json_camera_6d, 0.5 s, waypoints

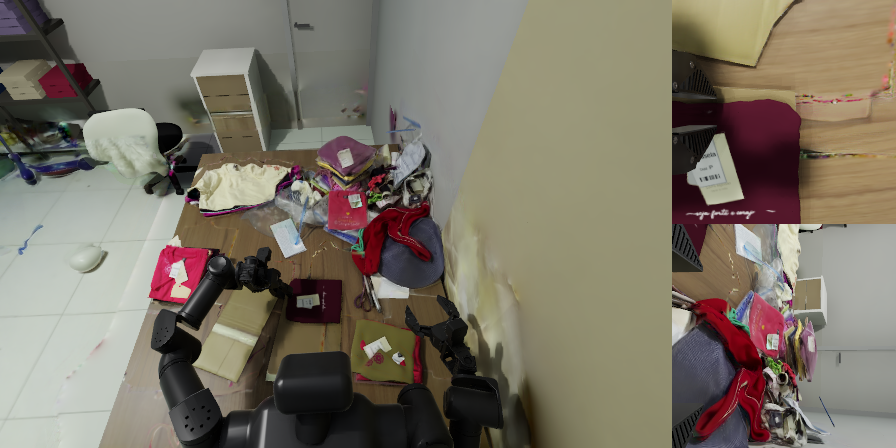R 277 248 1039, -31 -55 78, 95 -25 20, 108. L -198 283 1248, 33 57 75, 94 -16 -30, 25. Camera 1187, -3 -64 -77
{"right": {"position": [0.277, 0.248, 1.039], "rotation": [-0.082, -0.799, -0.595, 0.948, -0.247, 0.201], "gripper": 0.108}, "left": {"position": [-0.198, 0.283, 1.248], "rotation": [0.048, -0.806, 0.590, 0.941, -0.161, -0.296], "gripper": 0.025}}

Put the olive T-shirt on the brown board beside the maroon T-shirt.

{"right": {"position": [0.277, 0.248, 1.039], "rotation": [-0.082, -0.799, -0.595, 0.948, -0.247, 0.201], "gripper": 0.108}, "left": {"position": [-0.031, 0.346, 1.161], "rotation": [0.357, -0.686, 0.634, 0.921, 0.146, -0.361], "gripper": 0.036}}
